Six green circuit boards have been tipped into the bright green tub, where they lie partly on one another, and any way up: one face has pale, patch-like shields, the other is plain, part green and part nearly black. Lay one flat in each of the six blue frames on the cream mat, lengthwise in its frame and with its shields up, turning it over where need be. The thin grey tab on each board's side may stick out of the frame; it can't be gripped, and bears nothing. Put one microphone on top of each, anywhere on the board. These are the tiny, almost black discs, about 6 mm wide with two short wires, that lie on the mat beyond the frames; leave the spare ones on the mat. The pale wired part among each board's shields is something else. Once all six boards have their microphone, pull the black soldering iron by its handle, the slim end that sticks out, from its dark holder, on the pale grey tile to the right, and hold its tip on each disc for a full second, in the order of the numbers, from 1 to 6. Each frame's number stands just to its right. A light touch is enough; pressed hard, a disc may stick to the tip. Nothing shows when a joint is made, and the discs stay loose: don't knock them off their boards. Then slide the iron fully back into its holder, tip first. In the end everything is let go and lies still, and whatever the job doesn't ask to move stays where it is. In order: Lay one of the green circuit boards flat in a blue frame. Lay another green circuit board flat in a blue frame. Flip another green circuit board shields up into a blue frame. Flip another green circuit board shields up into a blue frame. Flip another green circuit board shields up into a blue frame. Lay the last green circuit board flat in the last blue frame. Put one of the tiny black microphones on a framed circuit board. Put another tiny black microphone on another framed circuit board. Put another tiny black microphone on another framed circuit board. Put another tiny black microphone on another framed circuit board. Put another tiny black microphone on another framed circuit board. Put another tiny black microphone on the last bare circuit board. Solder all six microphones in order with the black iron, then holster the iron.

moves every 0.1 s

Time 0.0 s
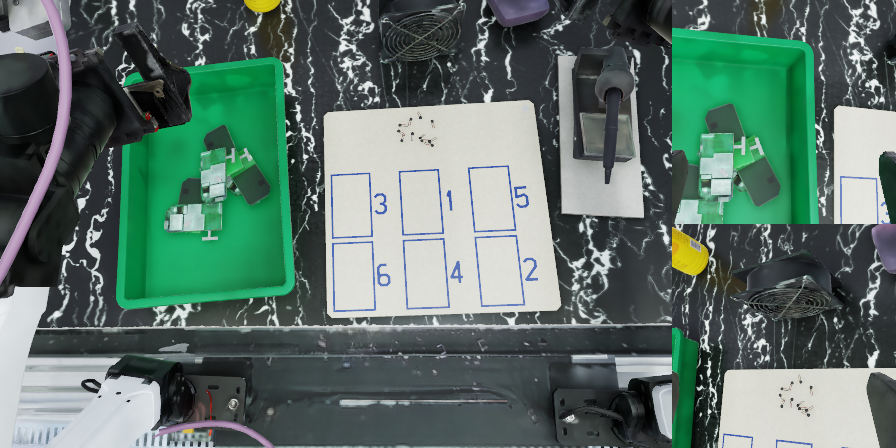C572 R553635352470538588586550508088 L437637331505544590597476506089

L499515504495500501475
L497529508491501502475
L496543511486501503481
L495550512484502504500
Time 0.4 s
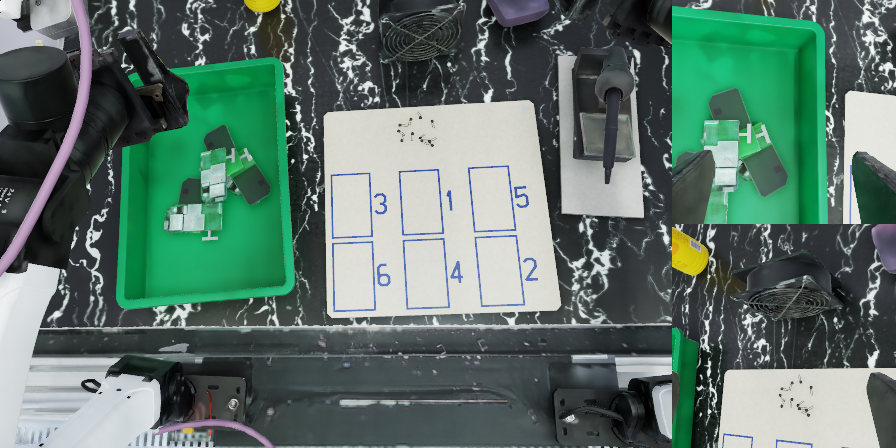C572 R553635352470538588586550508088 L437645333505552585597478508064

L494548512485502504500
L494545512485502504500
L494545512486502504500
L494545512486502504500
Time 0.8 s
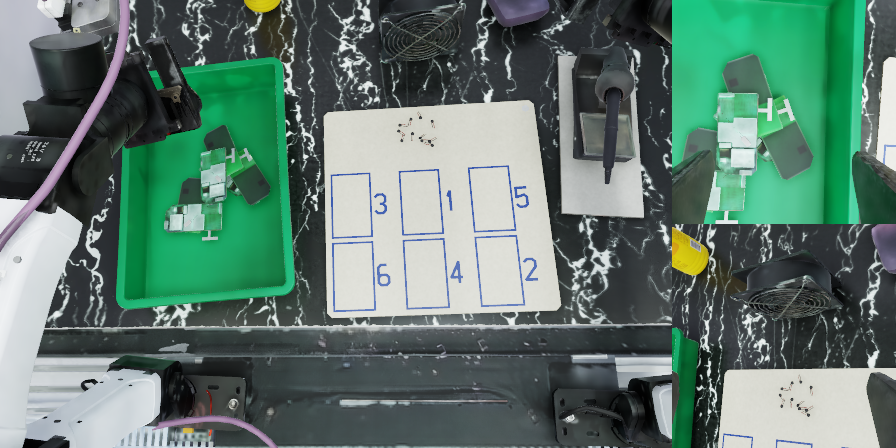C572 R553635352470538588586550508088 L436660337504566575598482510064

L493546511486502504500
L493544511486502504500
L493544511487502504500
L494544511487503504500
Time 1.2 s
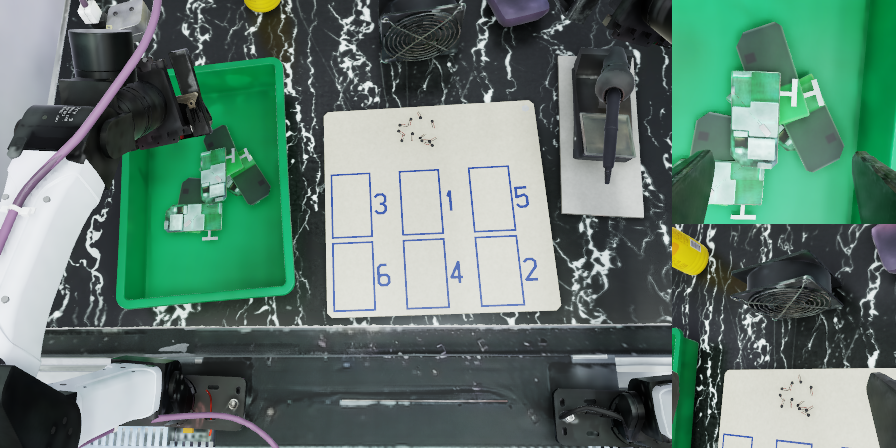C572 R553635352470538588586550508088 L434675339502578562599488511064

L494544510487503503500
L495544509487502503500
L495540508488502503500
L496527507493502503500
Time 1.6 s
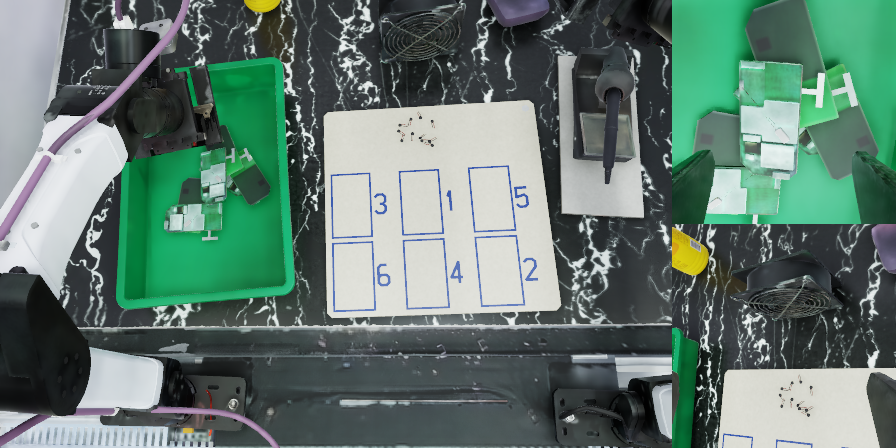C572 R553635352470538588586550508088 L434691340501588548599493511064

L496520507496501502500
L496514508499501502500
L497515507499501501500
L497517505
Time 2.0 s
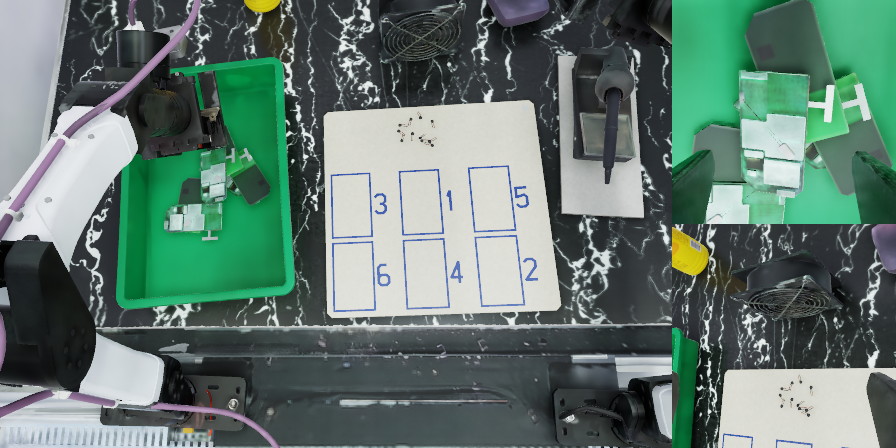C572 R553635352470538588586550508088 L434696341501590545599494510064

L497516503498501501500
L496514502
L496512503499500501500
L496511502499500501500
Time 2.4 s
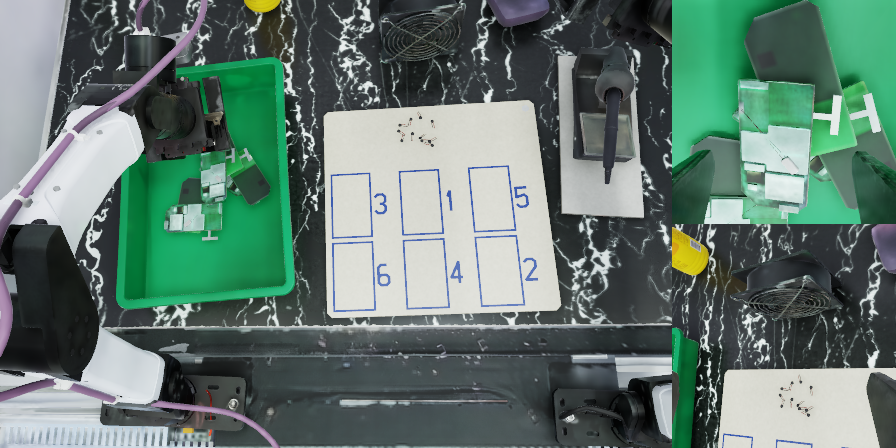C572 R553635352470538588586550508088 L434700342501590543599494510064

L496511502
L497511501498500501500
L497509501
L497506501
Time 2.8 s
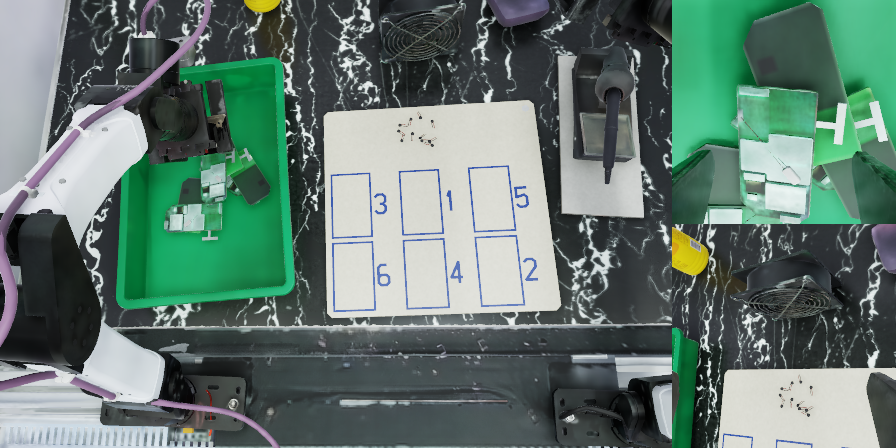C572 R553635352470538588586550508088 L434703342501591541599495510064

L497503501
L497501501
L497502501
L497501501
L497501501
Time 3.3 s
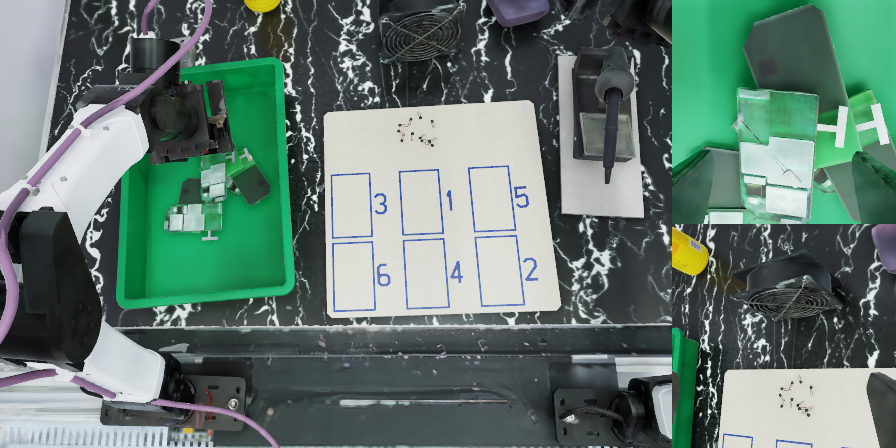C572 R553635352470538588586550508088 L434703342501591541599495510064

L497501500
L498500500
hold
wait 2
L500503497499501496493
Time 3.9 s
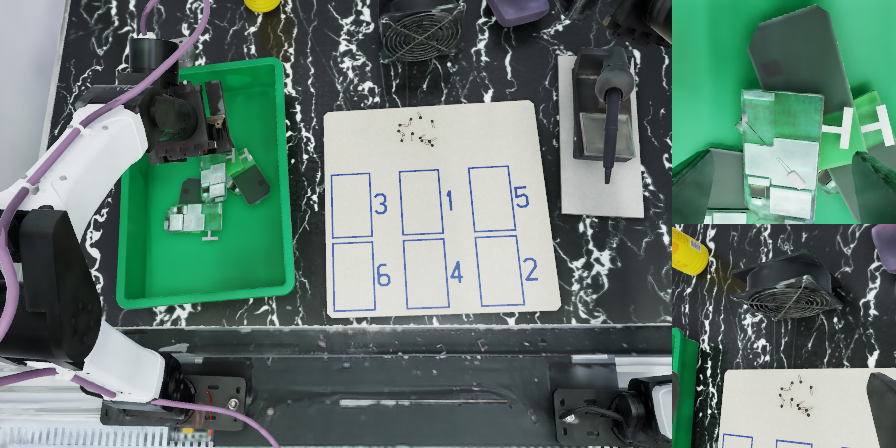C572 R553635352470538588586550508088 L433703342500591541599495510063

L500507494498501493493
L501509492497502490495
L503507493497502491500
L507506494498503491500
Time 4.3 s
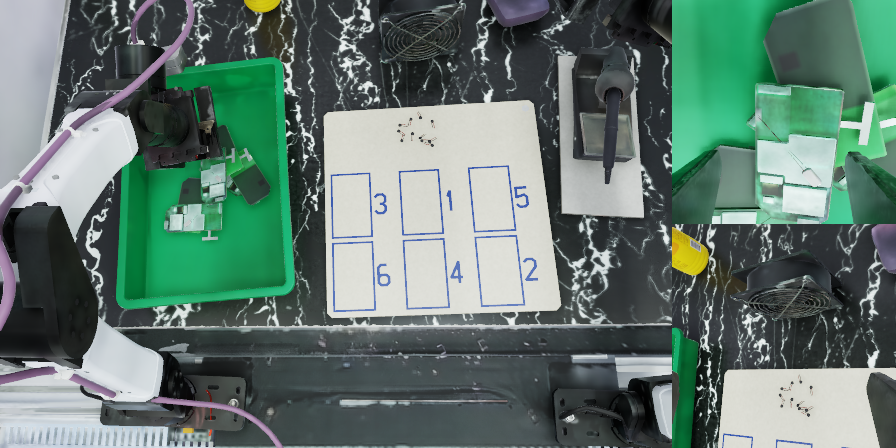C572 R553635352470538588586550508088 L431705340505592539599490511057

L508506494498504490500
L508508492497504489500
L507508492497504489500
L507506494497503491500
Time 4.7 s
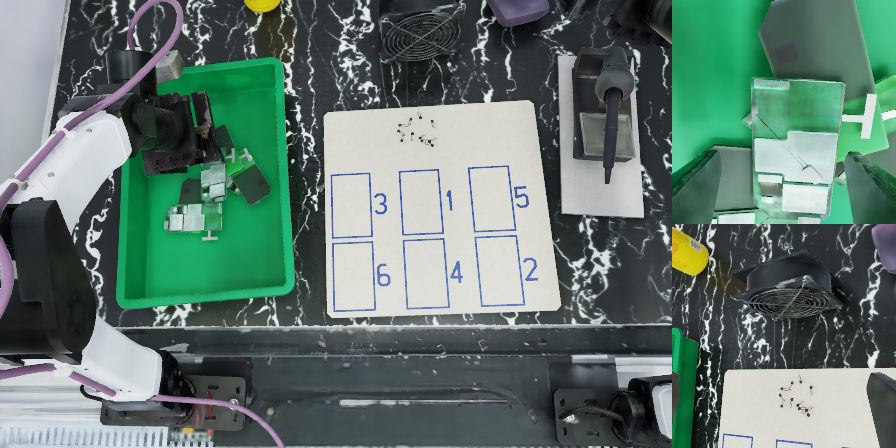C572 R553635352470538588586550508088 L431707339512592537598483510057

L508504495498503493500
L508501497499503495500
L507500497500502496500
L506500498500502496500
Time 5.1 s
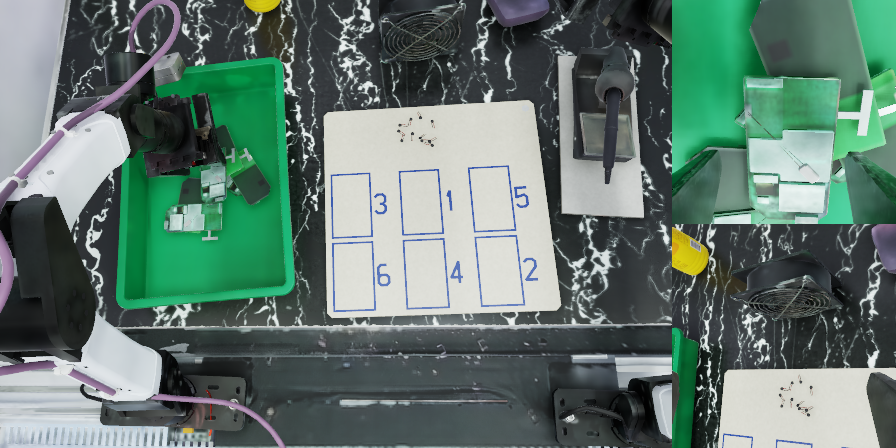C572 R553635352470538588586550508088 L432708338515592536598480508057

L505500498499502497500
L504499498
L503499499
L502499499
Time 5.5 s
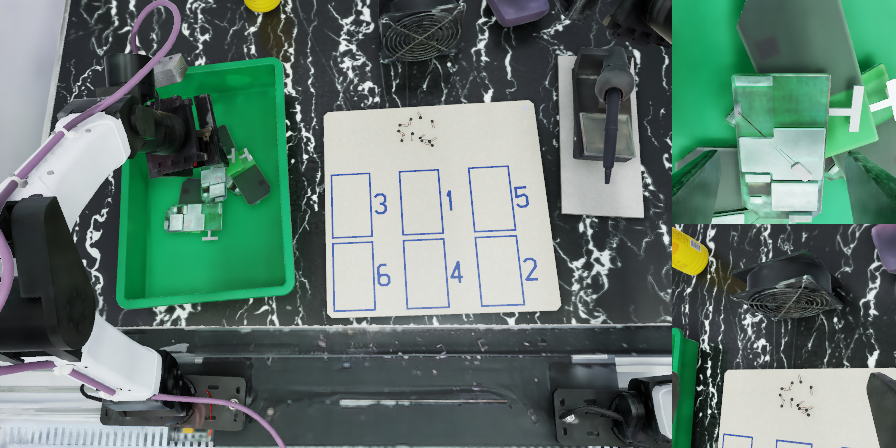C572 R553635352470538588586550508088 L433708338518592536597478507057

hold
hold
L500503498
L500505498498499500500
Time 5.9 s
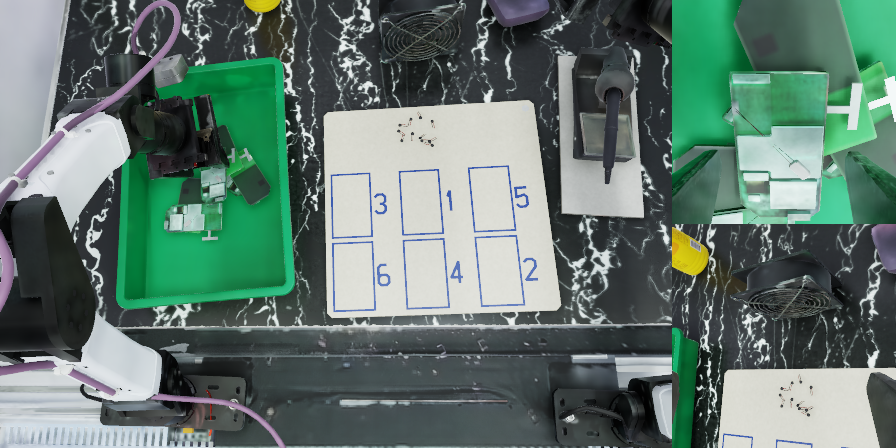C572 R553635352470538588586550508088 L433708338518592536597478507057

L500508497497499500500
L500511497496499500500
L500511497496499500500
L500507498
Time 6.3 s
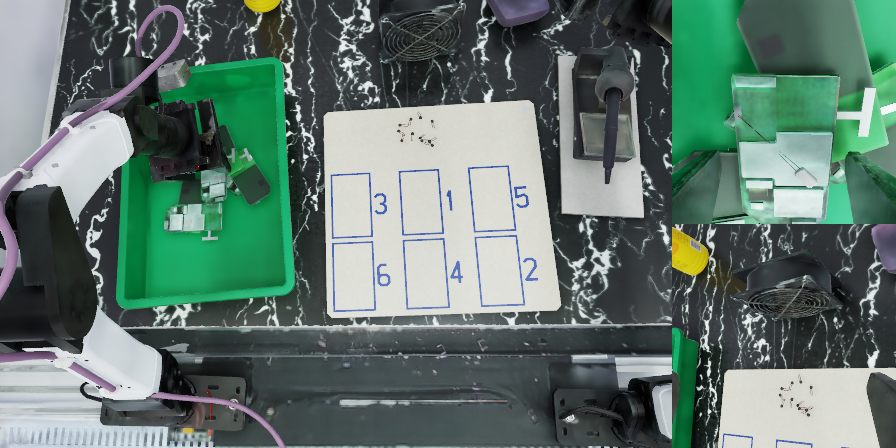C572 R553635352470538588586550508088 L433711337518593532597478508057

L500503499
hold
hold
L500500500500499500472
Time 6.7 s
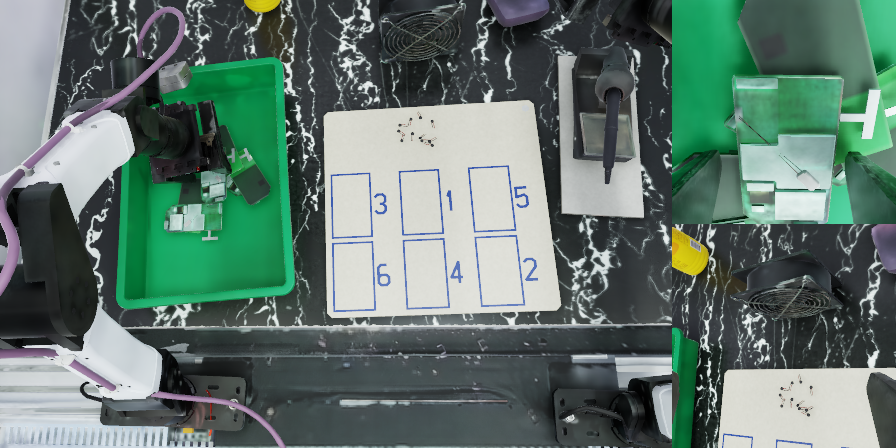C572 R553635352470538588586550508088 L433711337518593532597478508054

L500500500500500500472
L500500500500500500480
L500500500500500500488
L500500500500500500488
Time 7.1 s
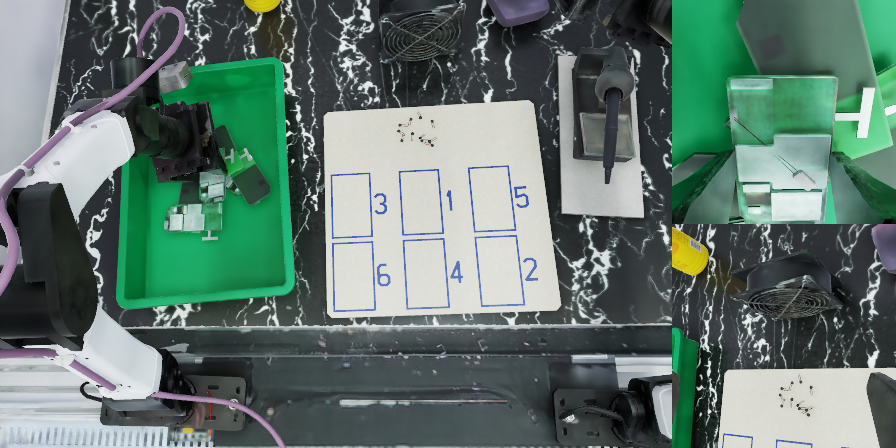C572 R553635352470538588586550508088 L433711337518593532597478508043

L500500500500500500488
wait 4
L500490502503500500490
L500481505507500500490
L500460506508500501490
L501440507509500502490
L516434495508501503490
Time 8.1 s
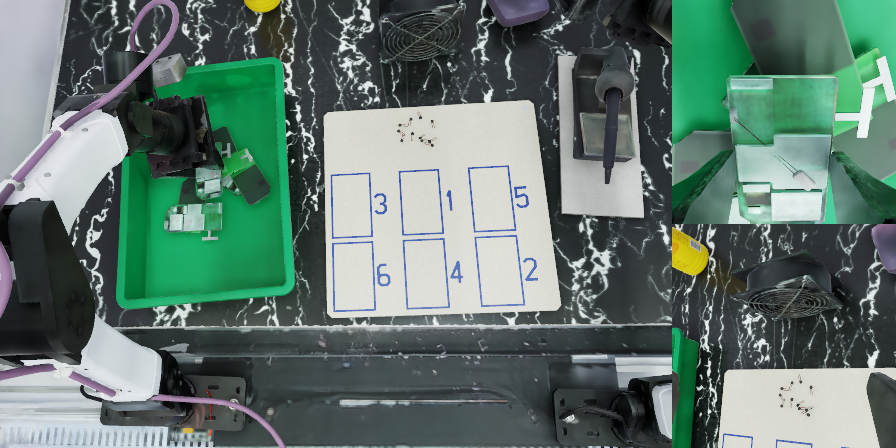C572 R553635352470538588586550508088 L433703338518592536597478507043

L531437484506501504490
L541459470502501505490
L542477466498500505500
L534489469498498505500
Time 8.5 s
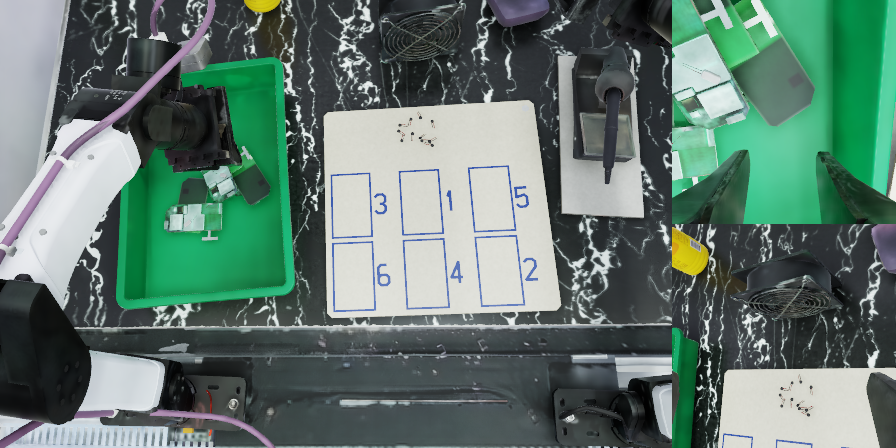C572 R553635352470538588586550508088 L447690331519590538598480500031

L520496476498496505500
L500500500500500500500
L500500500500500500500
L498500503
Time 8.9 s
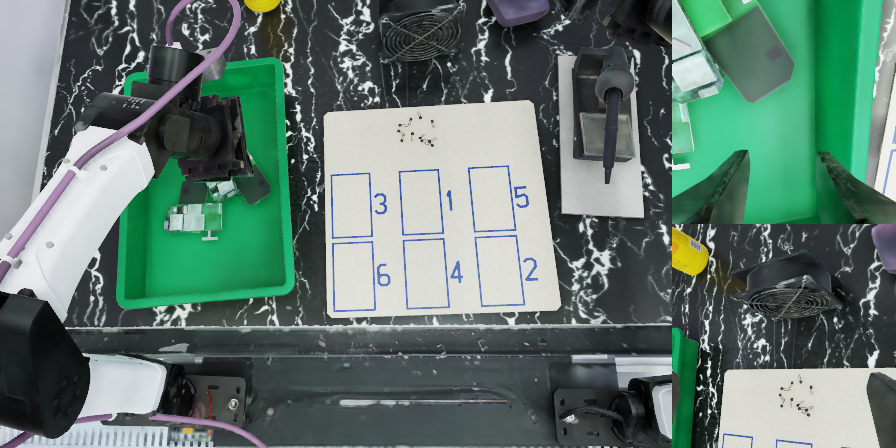C572 R553635352470538588586550508088 L450691328517592536598481502030

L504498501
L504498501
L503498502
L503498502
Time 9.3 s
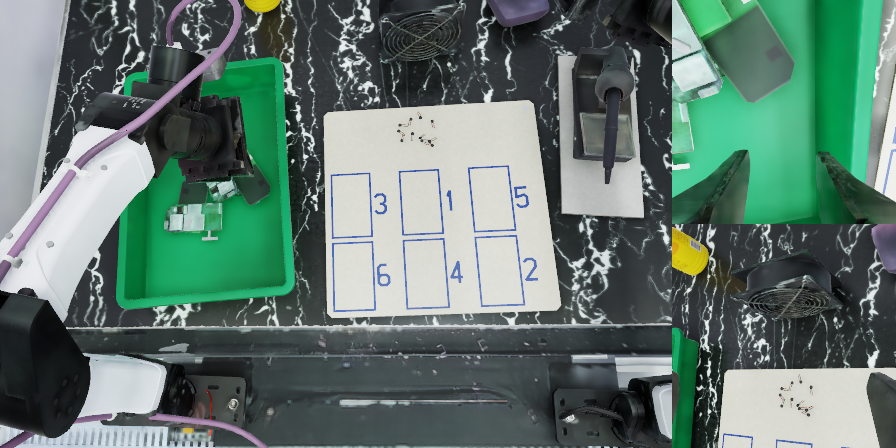C572 R553635352470538588586550508088 L450691328517592536598481502030

L492505509502494498533
L481513516502487497533
L480513516502488497525
L476519517501485496500
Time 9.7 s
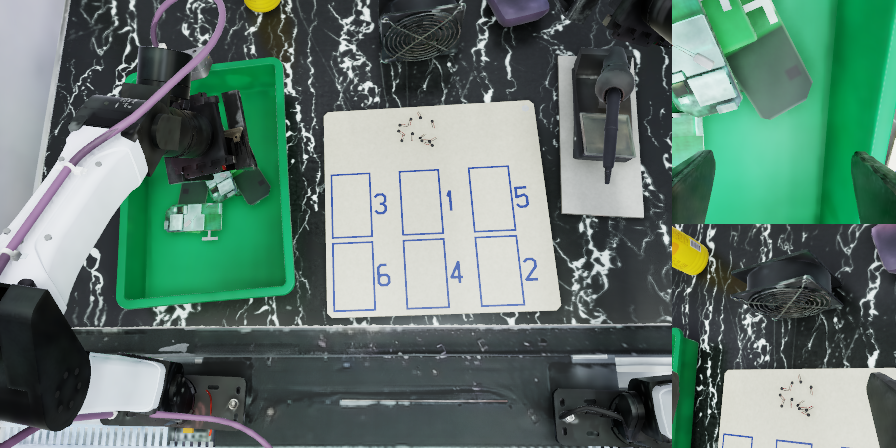C572 R553635352470538588586550508088 L446693330515591538597480509063

L480519516502486496500
L481518517502485495500
L485514514502488496500
L489513513502490496500
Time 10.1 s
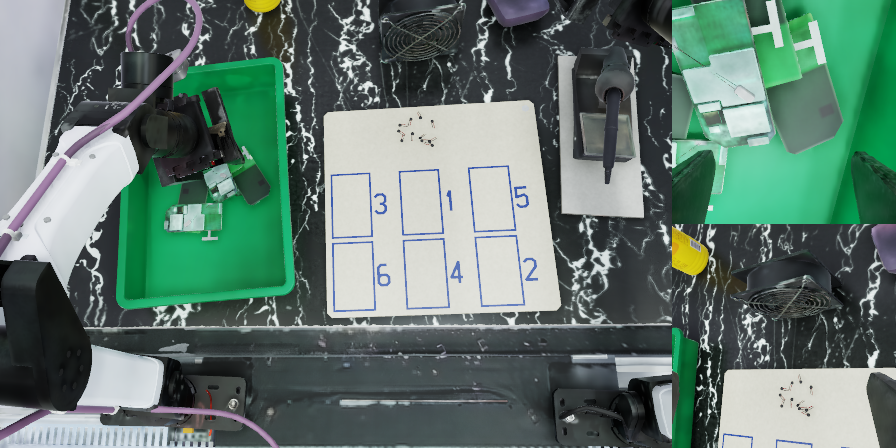C572 R553635352470538588586550508088 L440698334513591540595477521063

L492512510503491497500
L492513508502491497500
L492513507501492497500
L492511508501492498500
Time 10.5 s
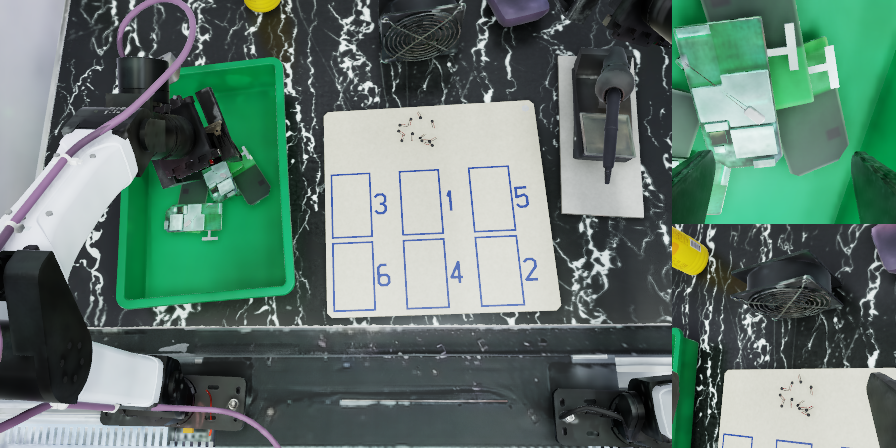C572 R553635352470538588586550508088 L439700336512590542593475527063

L492511507502493498500
L493511506501493498500
L492511505501493498500
L493509505501494498500
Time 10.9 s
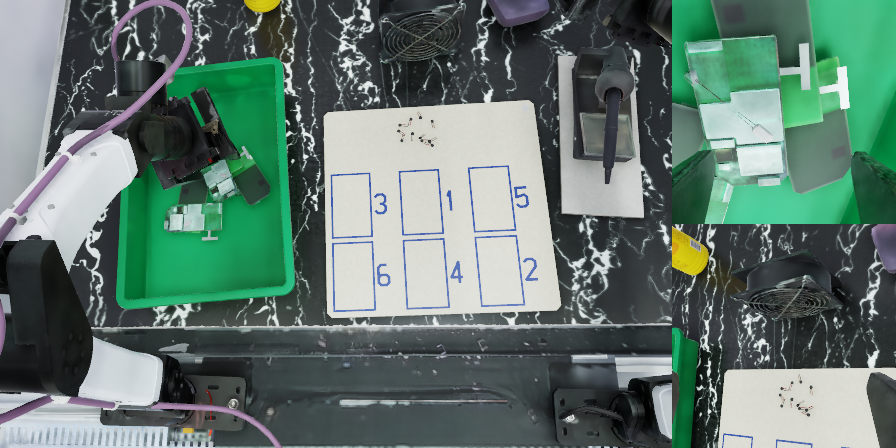C572 R553635352470538588586550508088 L438703337511590543591473532063

L494507504501495499500
L496505502501497499500
L497504502
L497504501
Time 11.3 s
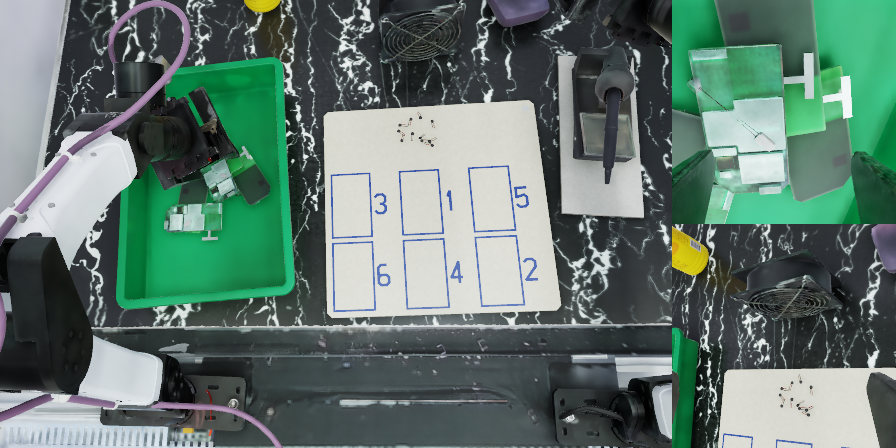C572 R553635352470538588586550508088 L437703337511589544590473533063

L496504501
L497503500
L498502501
hold
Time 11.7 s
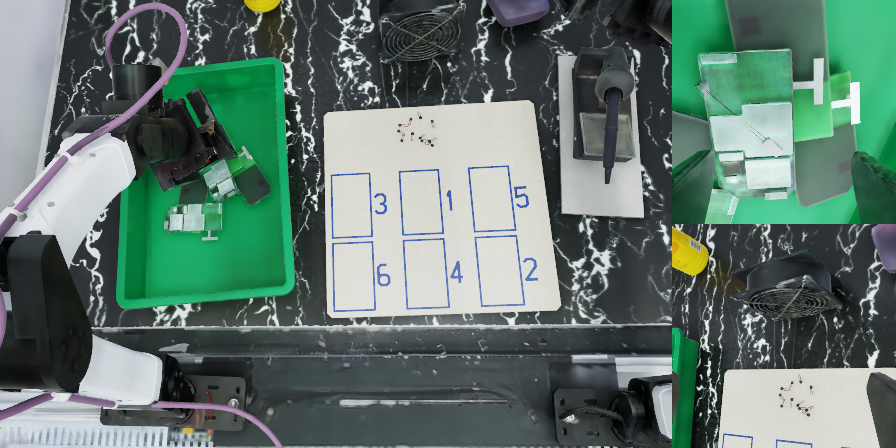C572 R553635352470538588586550508088 L436704337511589544590472534063

hold
hold
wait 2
L499503498499499500493
L497505498498499500493
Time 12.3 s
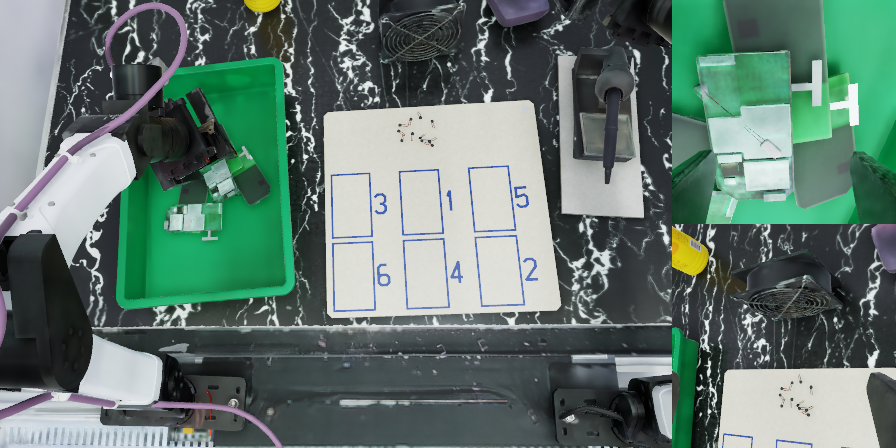C572 R553635352470538588586550508088 L436704338511589544590472534060

L496508497497499500495
L496509497497499500500
L496509496497499500500
L498506497
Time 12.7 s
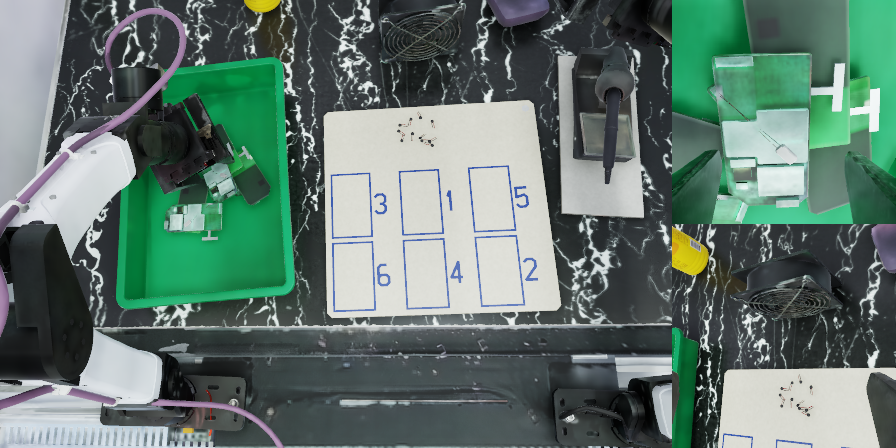C572 R553635352470538588586550508088 L435707337510591541589473537057

L498503498
L499501500
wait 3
L500503499499500500500
L500506498498500500500
L500509497497500501500
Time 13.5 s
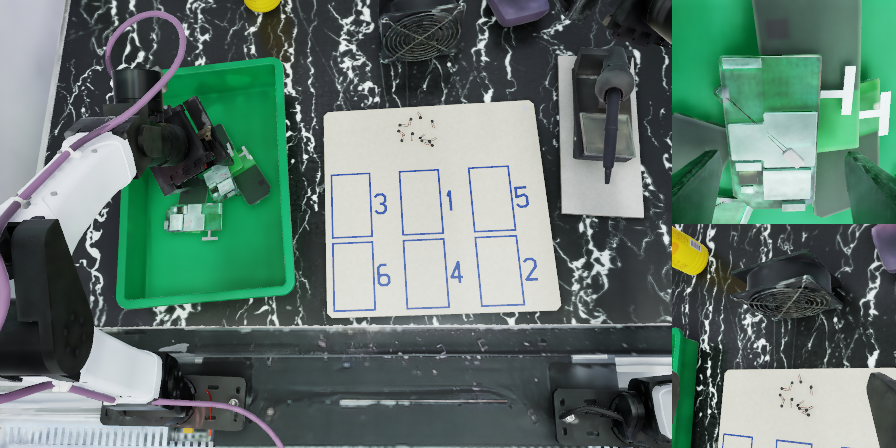C572 R553635352470538588586550508088 L435708336510591540589474537057

L500510497496500501500
L500510497496500501500
L500506497
L500502499
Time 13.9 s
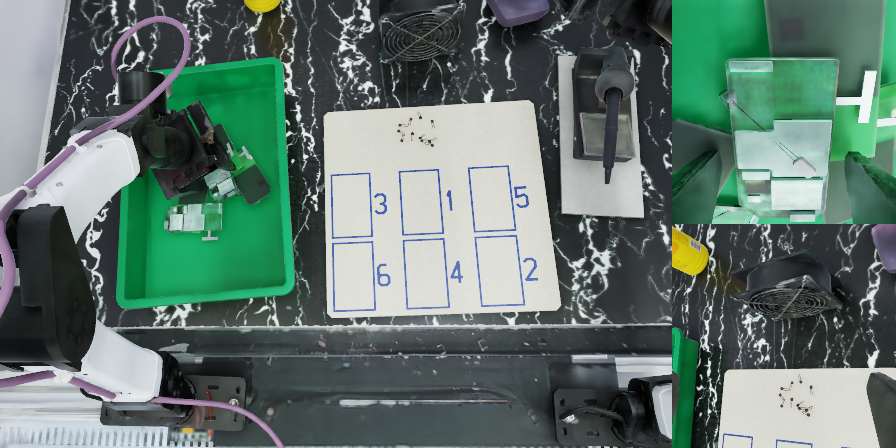C572 R553635352470538588586550508088 L435711335510592537589475538057

hold
hold
L500500499500500501473
L500500499500500501473
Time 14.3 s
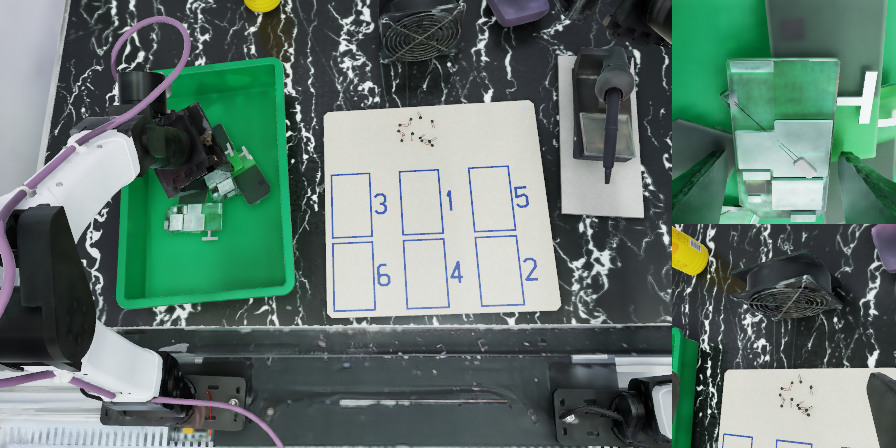C572 R553635352470538588586550508088 L435711335510592537589475538047

L500500499500500500479
L501500499500500500487
L501500499500500500487
L500500499500500500487
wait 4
L500490502503500500490
L500481505506500500490
L501460506508502501490
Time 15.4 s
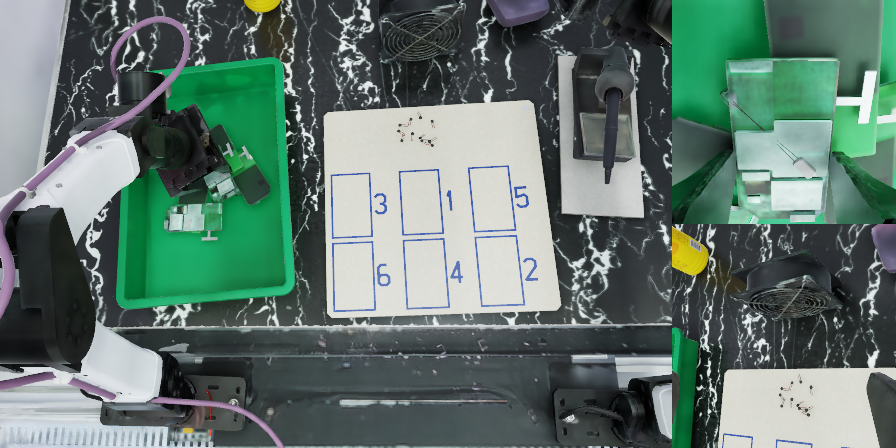C572 R553635352470538588586550508088 L435710335510592538589475538043

L502440507509504502490
L517434495506507504490
L531435484504509505490
L540456471500510506490
